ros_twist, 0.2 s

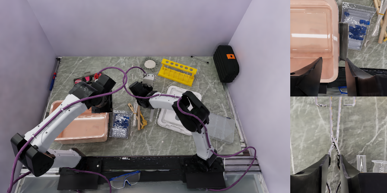R 419 -29 58, 84 -17 -52, -20 -98 0, 19. L 218 179 210, 42 2 -91, 5 -100 0, 40. Camera -166 9 965, 52 -3 -86, -2 -100 2

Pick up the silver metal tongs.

right_twist: {linear: {x: 0.002, y: -0.001, z: -0.002}, angular: {x: 0.00, y: 0.01, z: -0.01}}
right_gripper: {position: 0.000}
left_twist: {linear: {x: 0.000, y: 0.000, z: 0.000}, angular: {x: 0.00, y: 0.00, z: 0.00}}
left_gripper: {position: 0.040}
